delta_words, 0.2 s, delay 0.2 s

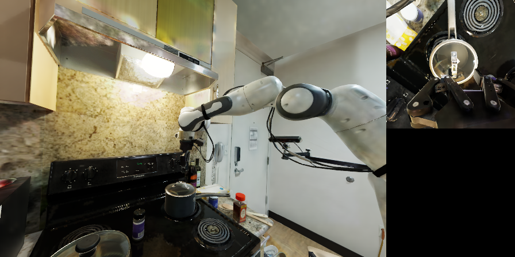R -36 226 729, 0 100 1, -15 1 -99, 52. Camera 520, 0 -1 100, 100 -5 0

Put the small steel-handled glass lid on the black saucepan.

done
